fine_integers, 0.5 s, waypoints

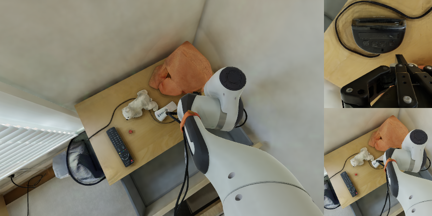R 596 -355 89, 11 -12 -99, 69 72 -1, 0. Camera 490 -70 750, 24 -13 -96, -47 -88 0
59562,-35504,8916,11081,27748,-1090,0

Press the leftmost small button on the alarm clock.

59804,-35782,8747,10912,27716,-926,34
